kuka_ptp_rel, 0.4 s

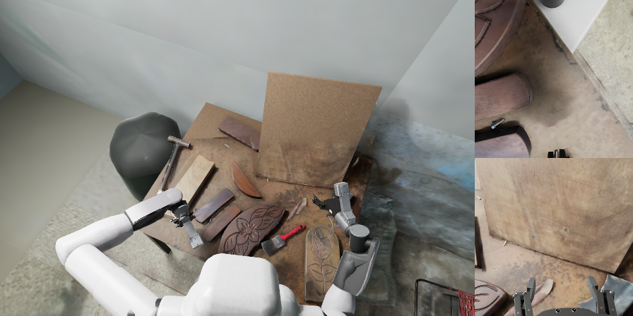R joints -6 15 25 -115 -12 52 50, 468 -325 192, 79 21 -58, 26 -97 0, 70. L joints -70 59 99 -103 19 -8 -68, 349 242 62, 0 0 -100, -57 82 0, 7. Camera 18 25 1260, 49 1 -87, 7 -100 2

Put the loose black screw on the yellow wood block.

L: PTP_REL {A1 -3.77, A2 -2.91, A3 -0.97, A4 8.70, A5 -0.75, A6 -14.06, A7 -1.31}
L: GRIP(0.0)
